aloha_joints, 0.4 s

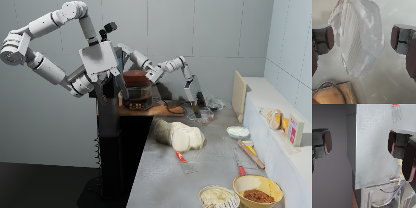R joints 127 59 80 100 -32 96 -95, 185 -506 420, 31 1 -95, 95 0 31, 101. L joints -149 -113 153 -60 -18 112 -38, 657 155 118, 34 29 -89, -33 -85 -40, 102. Camera 520 -1774 871, -10 93 -34, 99 10 0
[-2.606, -1.972, 2.665, -1.049, -0.307, 1.957, -0.670, 1.00, 2.209, 1.032, 1.402, 1.743, -0.562, 1.668, -1.657, 1.00]

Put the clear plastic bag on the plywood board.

[-2.578, -1.968, 2.642, -1.032, -0.261, 1.934, -0.649, 1.00, 2.209, 1.032, 1.402, 1.743, -0.562, 1.668, -1.657, 1.00]
